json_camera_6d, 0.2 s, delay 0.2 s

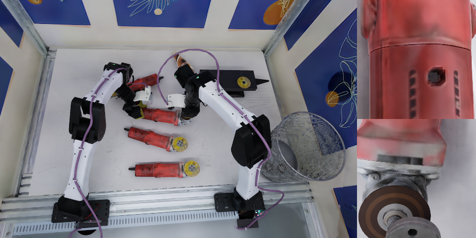R 40 -36 913, -11 32 94, 1 -95 33, 25. L -159 -31 974, 49 61 62, -12 76 -64, 50. Camera 925, 9 -39 -91
{"right": {"position": [0.040, -0.036, 0.913], "rotation": [-0.993, -0.050, -0.104, 0.013, -0.946, 0.325], "gripper": 0.025}, "left": {"position": [-0.159, -0.031, 0.974], "rotation": [0.861, -0.238, -0.449, -0.125, 0.756, -0.642], "gripper": 0.050}}

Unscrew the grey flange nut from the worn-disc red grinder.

{"right": {"position": [0.044, -0.037, 0.888], "rotation": [-0.990, -0.051, -0.132, 0.009, -0.953, 0.304], "gripper": 0.000}, "left": {"position": [-0.159, -0.031, 0.974], "rotation": [0.861, -0.238, -0.449, -0.125, 0.756, -0.642], "gripper": 0.009}}
